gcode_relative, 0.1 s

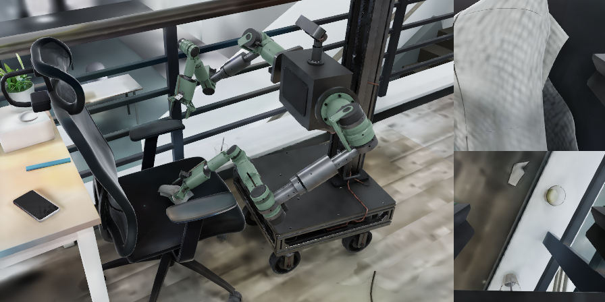R 410 -464 583, 27 -1 -96, 59 -79 17, 75. L 566 -3 489, 71 -28 -65, -37 -93 1, 75. Camera 854 1477 1718, -28 -78 -56, -94 34 0

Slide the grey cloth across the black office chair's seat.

T2 G91 G1 X-0.4 Y0.1 Z-0.5 A0.0 B0.0 C0.0 S75.3
